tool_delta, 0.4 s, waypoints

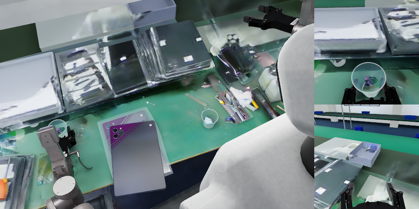R 311 569 687, -65 26 71, 74 2 67, 70. L -329 822 390, -32 35 88, 94 0 35, 50. Camera 846, 0 85 52, 100 0 0

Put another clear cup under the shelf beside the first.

L516500544500500500498
